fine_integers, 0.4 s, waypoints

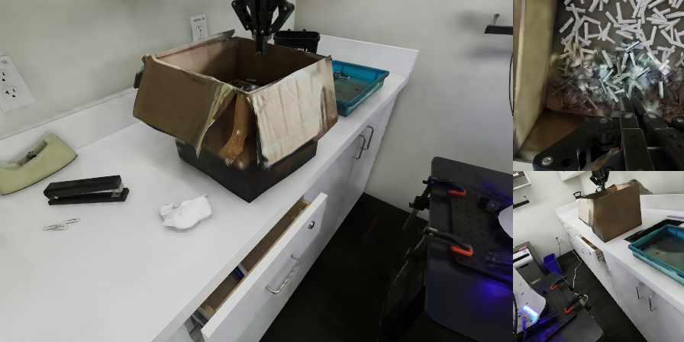R 659 89 280, 0 2 -100, 100 -6 0, 5. Camera 398 623 439, 35 -68 -64, -89 -45 -1
65875,8886,27972,-22749,-21517,-245,488

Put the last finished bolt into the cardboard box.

65775,8642,28401,-23099,-21216,-26,0
